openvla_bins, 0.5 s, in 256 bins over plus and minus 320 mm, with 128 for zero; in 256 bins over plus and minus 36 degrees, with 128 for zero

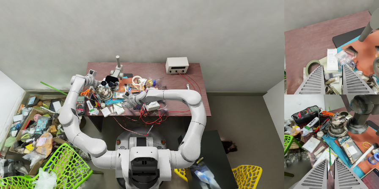R -163 73 1399, -54 15 83, 44 -79 43, 18. L -390 -114 1502, 17 -4 98, 93 32 -15, 49. Camera 1388, 2 -48 -88

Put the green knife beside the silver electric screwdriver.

120 127 137 129 124 121 37 128 128 128 128 128 128 104
